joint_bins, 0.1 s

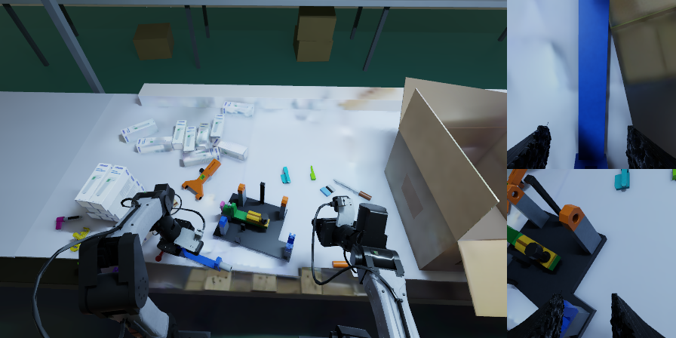R joints -6 60 43 -28 -30 -1, 303 -180 185, 67 42 -61, 26 -90 -34, 33. L joints 8 97 63 -62 13 117, 263 229 59, -9 -25 -96, -95 32 0, 52. Camera -53 -8 872, 62 3 -78, 4 -100 -1

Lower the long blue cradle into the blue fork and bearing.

128 128 128 128 128 128 89 128 128 128 128 128 128 143
